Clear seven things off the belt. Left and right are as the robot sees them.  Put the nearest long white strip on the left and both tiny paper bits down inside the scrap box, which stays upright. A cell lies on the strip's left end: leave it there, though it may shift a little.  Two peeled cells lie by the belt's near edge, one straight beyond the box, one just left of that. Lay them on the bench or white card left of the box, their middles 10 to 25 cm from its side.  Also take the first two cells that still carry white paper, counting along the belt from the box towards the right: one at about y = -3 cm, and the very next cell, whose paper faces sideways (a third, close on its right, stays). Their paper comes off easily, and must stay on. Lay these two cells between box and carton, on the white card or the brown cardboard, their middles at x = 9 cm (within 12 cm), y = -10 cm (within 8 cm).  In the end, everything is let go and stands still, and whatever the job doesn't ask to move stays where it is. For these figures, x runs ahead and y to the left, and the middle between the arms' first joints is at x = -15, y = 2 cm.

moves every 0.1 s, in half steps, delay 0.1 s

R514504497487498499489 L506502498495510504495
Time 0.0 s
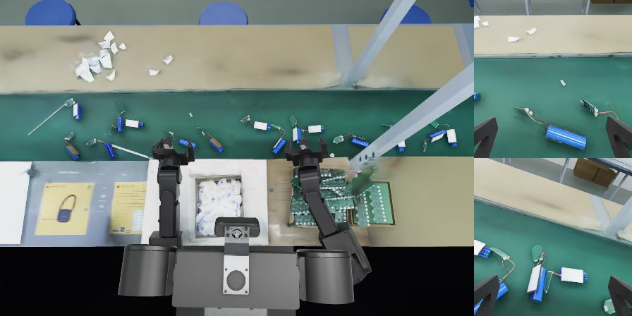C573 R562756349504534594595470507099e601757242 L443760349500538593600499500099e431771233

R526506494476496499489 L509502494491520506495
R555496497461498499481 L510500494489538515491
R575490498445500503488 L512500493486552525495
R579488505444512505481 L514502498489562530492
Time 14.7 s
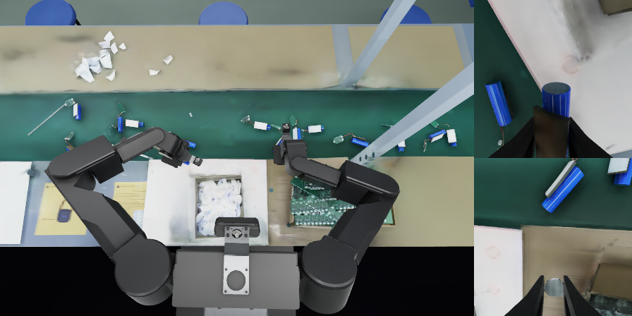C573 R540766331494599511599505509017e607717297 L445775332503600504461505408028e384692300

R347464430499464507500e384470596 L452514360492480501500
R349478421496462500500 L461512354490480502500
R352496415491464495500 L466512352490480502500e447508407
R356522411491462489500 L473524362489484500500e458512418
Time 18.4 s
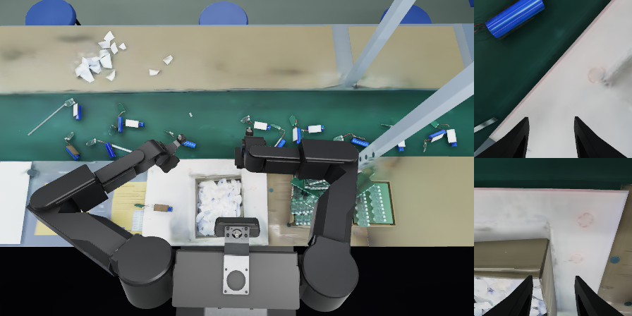C573 R511764325490599487599510495038e580710317 L438775334512599511573498432040e374702284

R601546591493552494500 L532512653517426489500
R603550586493554492506 L535516652517428489495
R605546585494554491506 L529524648516428491495e599574564
R598538577495550493505 L527522636518430497495e609570562
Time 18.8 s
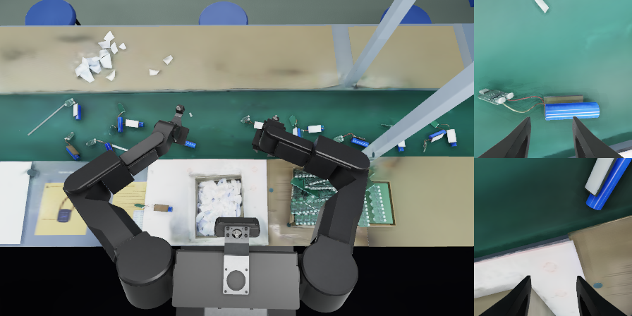C573 R527772342488598486593506463042e588713312 L444779363507596528597499477036e389713297

R591532571497546493500 L525522626517430500500
R573522553497534493500 L517514590512450502500
R554514538498524494500 L505502567507464501500
R531504522501512497500 L489484543507480501500
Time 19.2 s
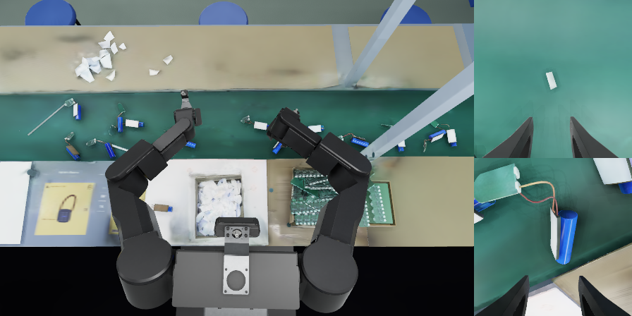C573 R541778353489598486580501441044e590715311 L452786382494593536599500516033e409724308

R516498513502506499500 L479474532507490501500
R509496505 L485474521506496500500
R508496503 L488474518504496500500
R508496503 L487476516504496499500
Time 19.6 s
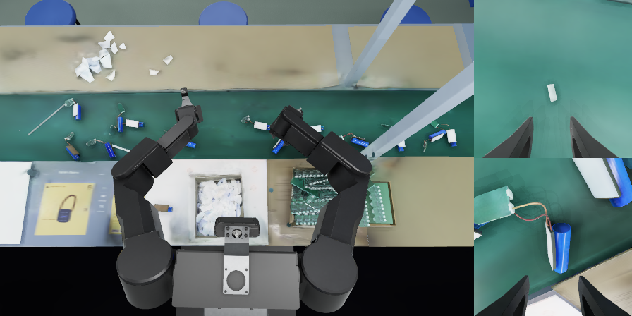C573 R543779354489598486578500438044e590715311 L451786385491593537598501521033e413724309

R506496504 L488474518506498500500
R506496504 L491478515
R506498504 L497488508
R505498502 L496494501
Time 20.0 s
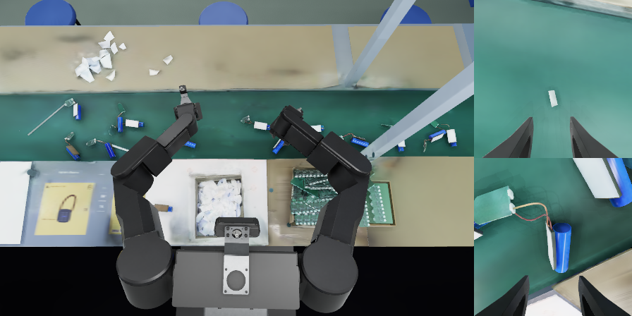C573 R543779355488598486578501438044e590715311 L450784386491592538598500522033e413724310

R505498502 L496498501
R505498502 L496498501
L496498500
L496498500
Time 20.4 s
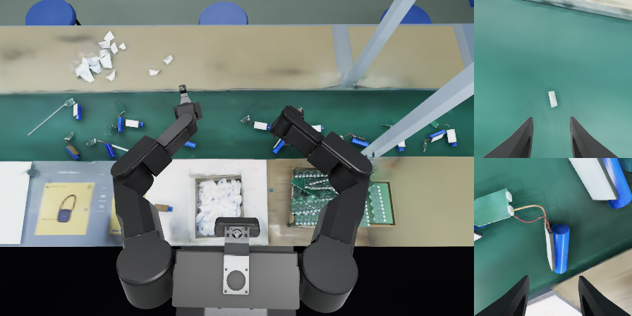C573 R543779355488598486578500438044e591715310 L450784387491592539597500522033e413723310

hold
hold
hold
hold
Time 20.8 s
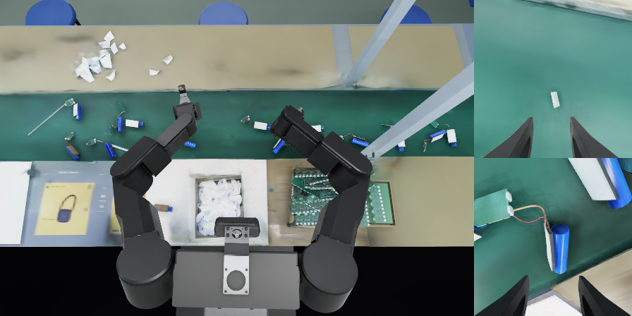C573 R543779355488598486578500438044e591715310 L450783387491592539597500522033e413723310

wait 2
R502506499 L503518503500494500500
R503514497501500497500 L509534505499490498500
R503520497503498497500 L507550506496492500500
R500530489 L519560503493498499500
R498534486 L516560498493498499500
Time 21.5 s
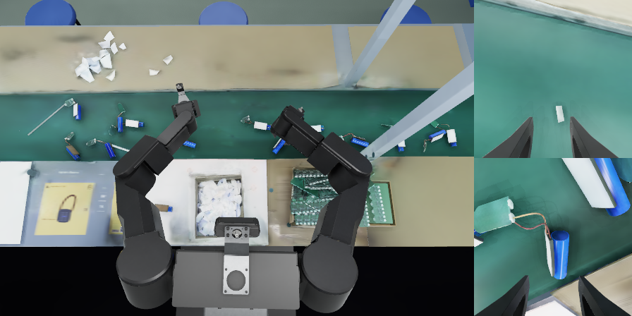C573 R544780355490599489578501438044e591716310 L448785390488590541596500526033e415724310

R497534488 L510556492492496497500
R496532491 L510550487492498497500
R493532492 L514542488493500499500
R491530493 L518536486492500497500
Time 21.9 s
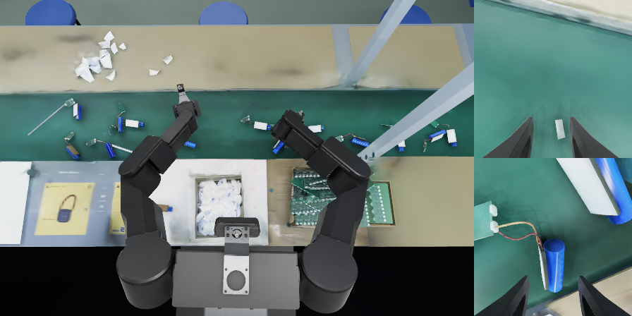C573 R545785354491599489578501438044e591720308 L447790392488590541596501528033e418726311

R486528493 L520534485494500496500
R482528492 L518532486494500496500
R484530491 L518532486495502498500
R484526491 L519534484493502499500
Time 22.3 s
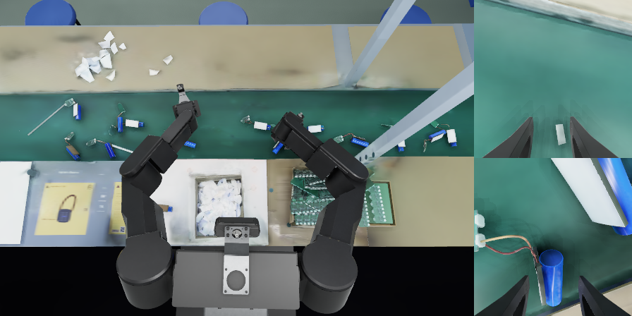C573 R546789354491599489578500438044e590722307 L447791393488590541596500528033e418726311

R485522491 L521532483492500497500
R484514493 L521532483494500496500
R484510493 L522530485495500498500
R484508493500498500495 L521530483495502498495
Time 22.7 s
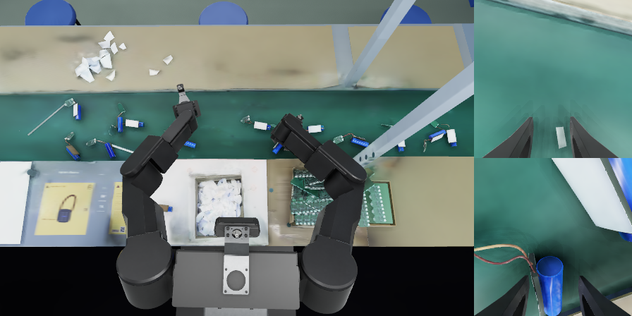C573 R545791354491599489578500438044e589724307 L447792393488590541596501528033e419726311

R485508495500498500495 L521530483492502497495
R486506493499498503493 L519528482492502497493
R494504496498500501493 L516522485495500498493
R499500498500500500493 L514522486496500500493
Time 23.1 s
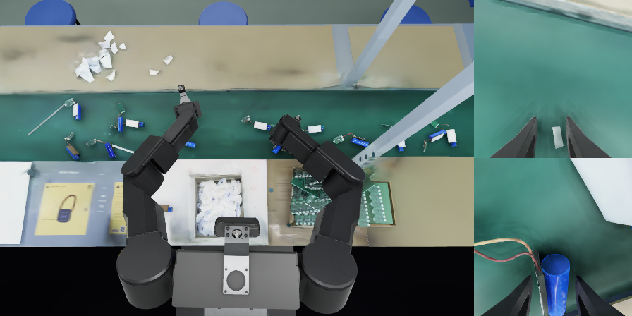C573 R544792353491599489579500438037e589725307 L448792393488591541596500527025e420726311

R498500501500500500493 L509520485496500500493
R498500501500500500493 L507520486496502500493
R497500499500500500493 L503520486496502500493
R500500500500500500493 L501518487496500500494
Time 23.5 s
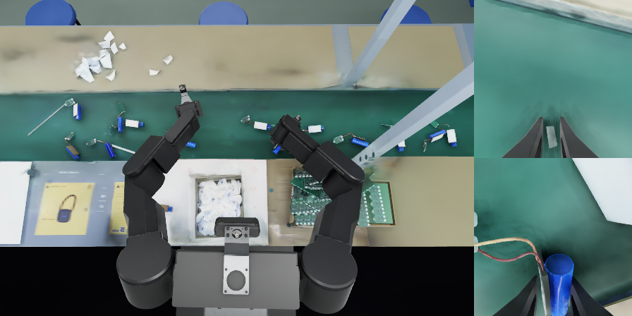C573 R544792353490599489579500438027e589725307 L449792393489590541596500527015e420727312

R500500500500500500495 L501518487496500500495
R500500500500500500495 L501518487496500500495e501510493
R500500500500500500507 L501518487496502500495
L504516488498502501495
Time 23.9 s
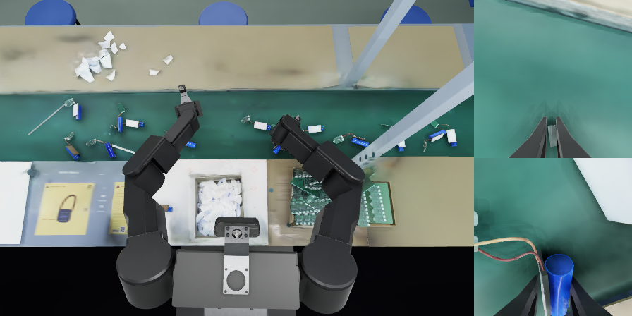C573 R544792353490599489579501438027e588725307 L449792393489591540596499528007e420727311

L504516488498502501495
L504516488498502501495
L504516488498502501495
R500488500 L504508494498502501506
R500474500 L504500499
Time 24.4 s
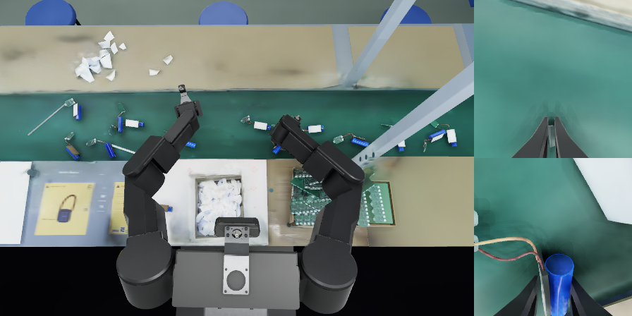C573 R544792353490599489578500438027e589724307 L449792393489591540596499529006e420727311

R505450507 L505476491
R507426517 L507452484
R516422524506498500500 L510430481503506503500
R519436520506498498500 L494414485508504503500
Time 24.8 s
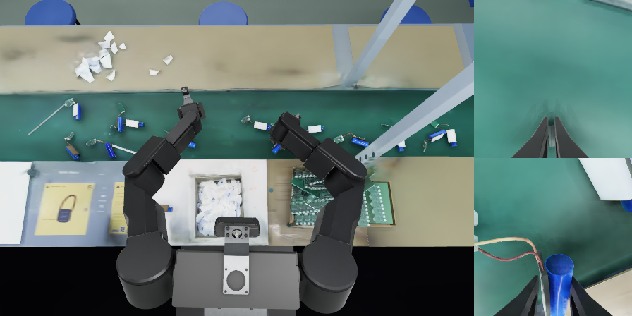C573 R543784353490599487578500438027e589721309 L453791388491593534596499528006e420727311

R514468507 L480428504512502504500
R510484504 L481448518512502504500
R510490504 L486462523510500504500
R510490504 L484464524510500504500
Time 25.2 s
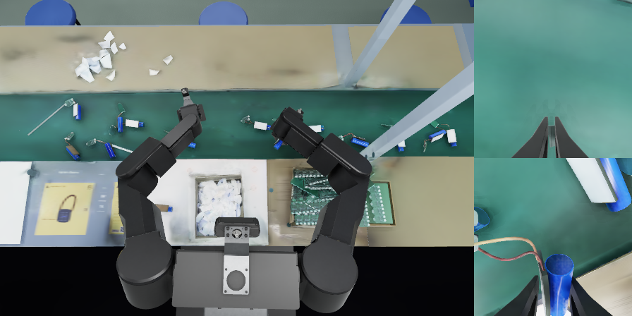C573 R544780354491599488579500439027e591716310 L453786384492594534596499527006e416726310

R510490504 L486464523510500504500
R510490504 L486462523510500504500
R509490505 L487466520508500503500
R504492505 L485474517507500501500
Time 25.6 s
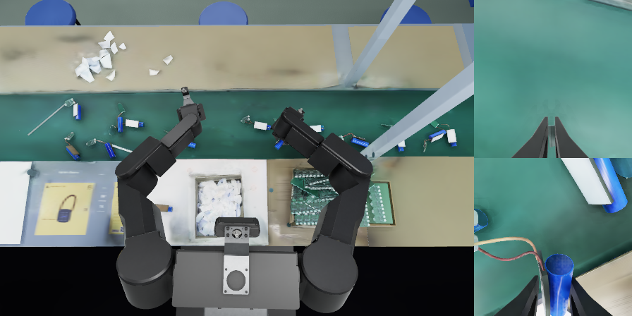C573 R545779355491599488579500438027e591716310 L453784385491593536596499527006e415725310

R501496502 L490490506
L496500500
hold
hold
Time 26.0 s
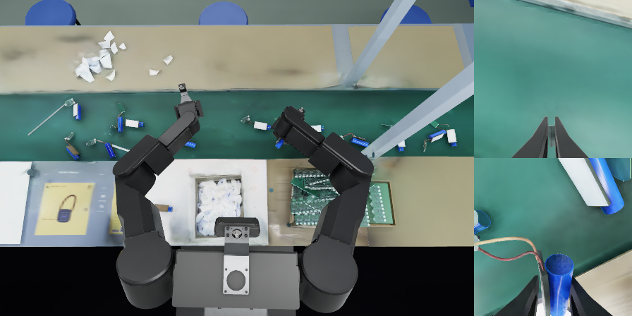C573 R545779355491599489579500439027e592715310 L451781387490592538596499527006e413723310

hold
R493500481501492502500 L509496479498510501500
R486500465501482502500 L515490462496520501500
R468500427501462502500 L524478426494540502500
R454502398501448502500 L530472397493554503500
R438496374498438501500 L539464372494564502500
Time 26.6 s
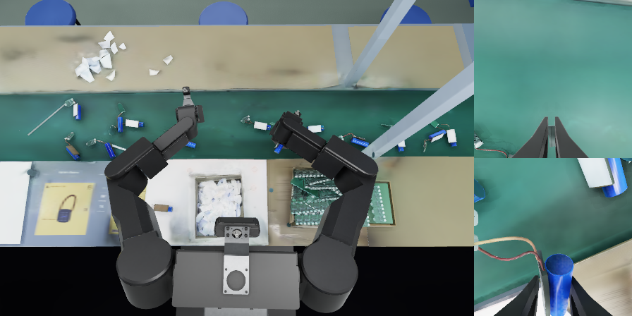C573 R542777347492599489587501452027e594714309 L455777379496593537600501509006e407721308

R430494364498434501500 L546462358496566501500
R428496369500434500500 L552462352496568501500
R429494382503438501500 L551460352496568501500
R442518415503454501500 L546464352496568501500e453484463
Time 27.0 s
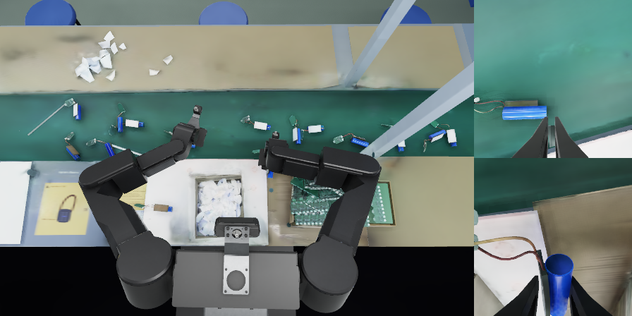C573 R531777322499599485600500491027e594714309 L462769354510594534594502465006e393715300

R448538441501466502500 L542464354498566501500e459484467
R473546470500484500500 L543480349495566498500
R488548477496494500500 L543494345495570498500
R492532490 L537518351495568498500
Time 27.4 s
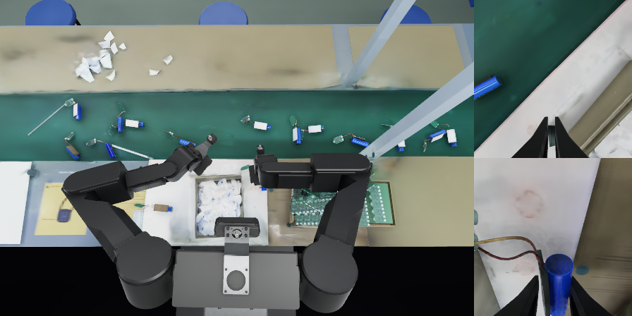C573 R524781313501599486599500511027e589716311 L471762327524594525567502426006e385712295

R493518499 L531538358493564499500
R491510499 L518560394492544501500
R490510497 L509568432494526500500
R490510497 L501562465493510503500
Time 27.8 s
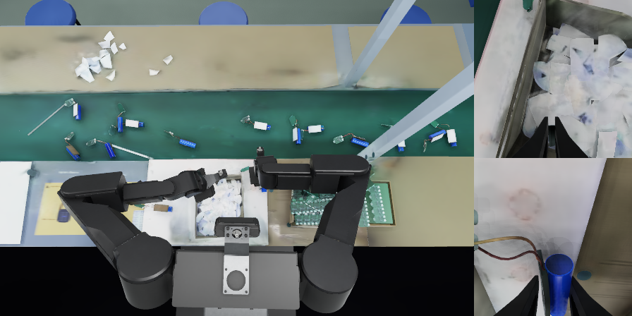C573 R525783312501599485599500510027e589718310 L478768304534593514534501406006e384713292

R490510497 L494556485493502505500
R491508495 L497534499
R495504498 L498522494e501516493
R498502501500500500520 L500514494496498501526e501514493
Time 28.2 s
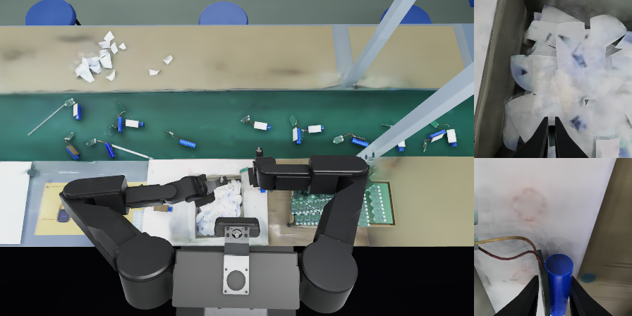C573 R524785312501599485599500511027e588719310 L477774301533594511530500405006e384716291

R498500501500500500520 L500512496496498500526
R500500500500500500513 L501506504498498501517
L501504504
L503502501
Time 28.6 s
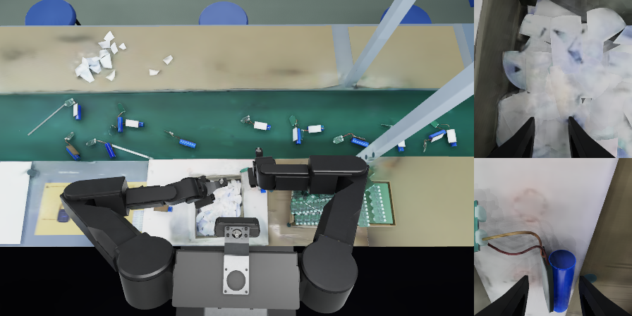C573 R524785312501599485599500511045e588719310 L477776301533594510531499405030e384717290

L504502500
L506502498
L506502498
L503500497
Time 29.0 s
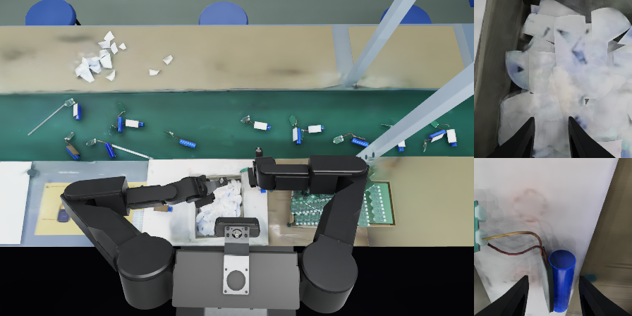C573 R524785312501599485599500511045e588719310 L477776301533594510531499405030e384717290

hold
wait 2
R500484500 L500486500
R500466500 L500474500
R500448506503498501500 L501452504
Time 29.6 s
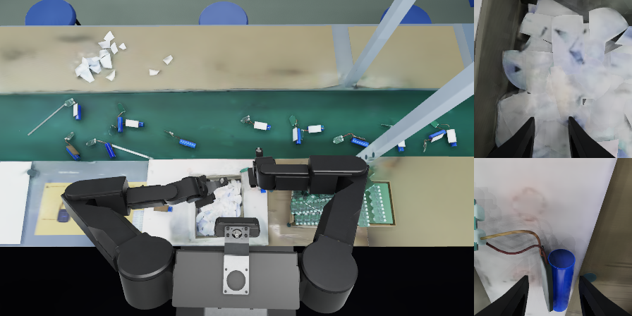C573 R524784312502599484599500510045e588718310 L477776300532594509532498405030e385717291

R500432515506494504500 L503434503503504497500
R508446540514482514500 L492432533510510498500
R518466562520472524500 L482442557512514504500
R543484591523468532500 L456462593515516511500
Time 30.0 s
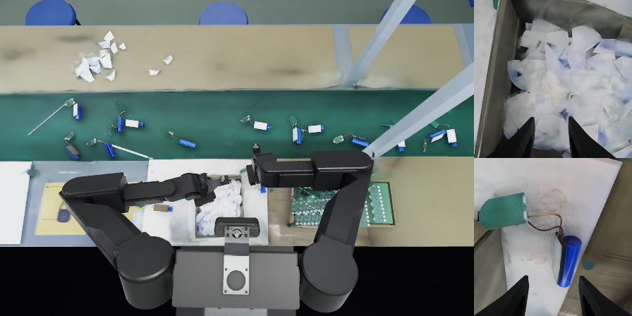C573 R522776315495599489597507522045e592712311 L478766301534594505526496403030e384713292

R549492610526462537500 L442474625519520514500
R556504622523464536500 L428490643517518517506
R559512619519462536500 L427498646516518517506
R560520618515458533500 L426520638510518520506
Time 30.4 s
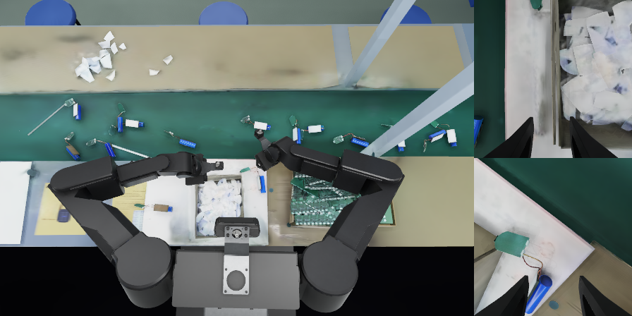C573 R525773333467594498575528559045e607707302 L470763319529596507504506400034e383702296

R565522623514458529500 L428534632509520522500e526486533
R566524633523460514500 L433556622504522526505e541502544
R556518644535458505500e443502547 L444560613499520524500
R538502638540464499500e437494551 L445554604497516525505
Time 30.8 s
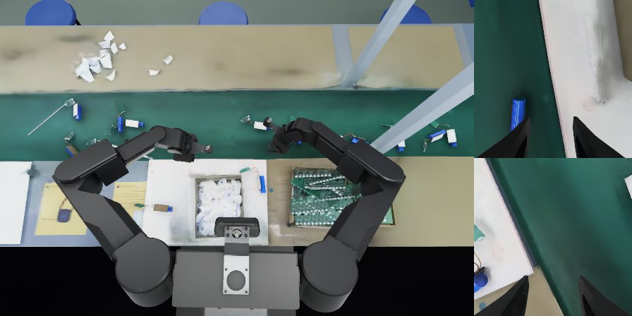C573 R533779351451587493539529588045e606707303 L458772340516599505483508402040e388699302

R535500635545474493500 L444546596495514526500
R536492600535482490500 L453534571496510521500
R525486578524492495500 L465522553496504517500
R513484544514496497500 L479504532500502511500
